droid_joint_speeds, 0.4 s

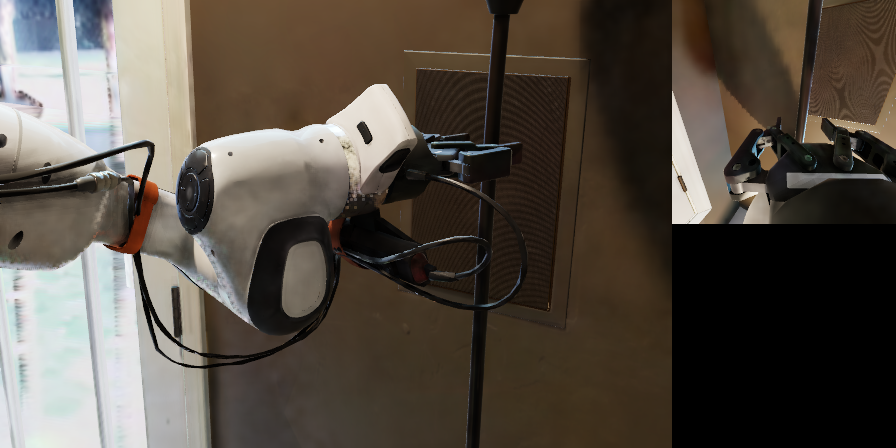R joints 19 -18 -4 -134 0 207 -2, 614 155 1430, 96 27 0, -27 96 -2, 72. Camera 186 -543 1591, 33 90 -29, 94 -34 0

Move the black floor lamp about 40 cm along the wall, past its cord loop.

[0.00, 0.04, 0.00, 0.03, 0.00, 0.01, -0.01, 0.65]
